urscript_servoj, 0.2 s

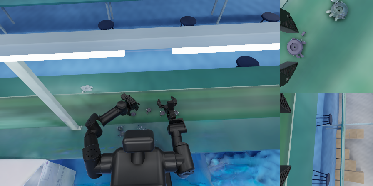R joints 3 -9 -3 -120 -8 36 7, 591 -241 157, 96 13 -26, 14 -99 1, 108. L joints -61 22 -71 -79 146 -1 88, 514 53 34, 1 0 -100, 61 -79 1, 66. Camera -160 -26 1324, 57 0 -82, -3 -100 -3
servoj([0.0461, -0.1487, -0.0541, -2.0887, -0.1335, 0.6353, 0.1198]) # right
rq_move(0) # right
servoj([-1.0705, 0.3875, -1.2393, -1.3804, 2.5554, -0.0214, 1.5426]) # left
rq_move(98) # left

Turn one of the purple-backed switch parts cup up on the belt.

servoj([-1.0841, 0.3828, -1.2985, -1.3713, 2.5900, -0.0731, 1.5043]) # left
rq_move(99) # left
